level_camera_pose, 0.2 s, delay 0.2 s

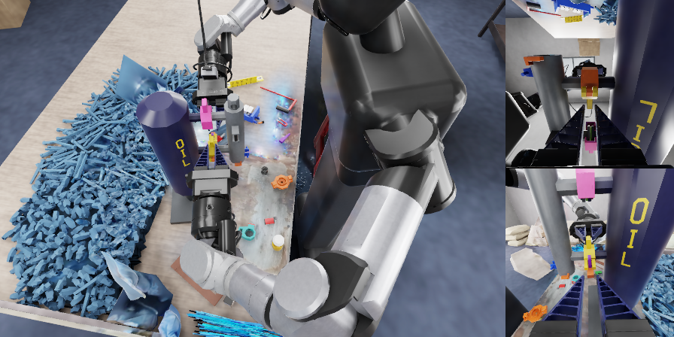R -112 619 530, 7 15 -99, -100 2 -7, 22. L -103 587 431, -7 3 100, -100 -1 -7, 19. Camera 887, 0 85 53, 100 0 0
R472655382507515401400502493022 L474647358493503600400499493019

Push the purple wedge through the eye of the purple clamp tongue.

R468654383493515401404526511028 L478650346502515599402481505019
